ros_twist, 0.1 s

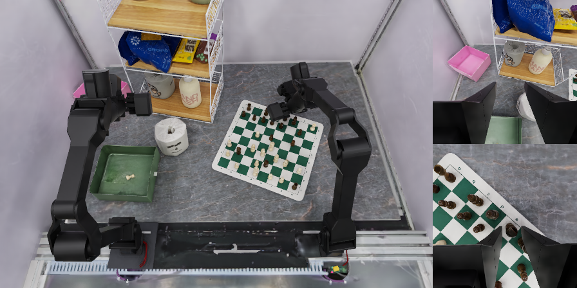R 473 -221 52, 32 11 -94, 35 -94 0, 27. L 353 307 286, 76 2 -65, 3 -100 0, 39. Camera -172 13 946, 49 3 -87, 1 -100 -3

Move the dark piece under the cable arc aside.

right_twist: {linear: {x: -0.005, y: 0.000, z: -0.016}, angular: {x: 0.00, y: 0.03, z: -0.02}}
right_gripper: {position: 0.019}
left_twist: {linear: {x: 0.000, y: 0.000, z: 0.000}, angular: {x: 0.00, y: 0.00, z: 0.00}}
left_gripper: {position: 0.040}
